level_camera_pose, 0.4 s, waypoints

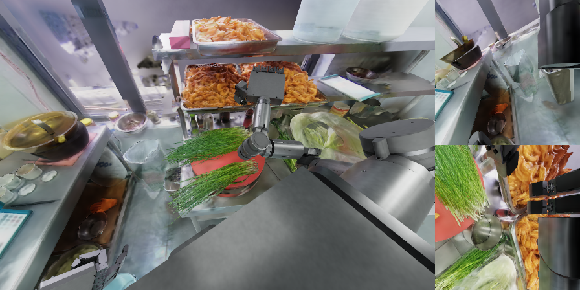R 146 352 600, -4 91 42, -83 21 -52, 44, tips -108 -47 146, -122 -91 147, -101 -111 147, -52 -80 41, -35 -101 41. L -519 717 38, -68 36 64, 69 3 72, 168, tips -105 4 160, -204 186 113, -181 211 113, -46 83 41, -28 103 40. Base. Head -32 48. Camera 776, 0 74 67, 100 0 0
R536588400496591542417521448044t500500500i500500500m500500500r500500500l500500500 L370679260432536564569503572168t500500500i500500500m500500500r500500500l500500500 B500500500 E500500

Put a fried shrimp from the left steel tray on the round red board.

R525590428496590542417520448043t500499500l500500499 L370679259i500500501 B500500501 E501500
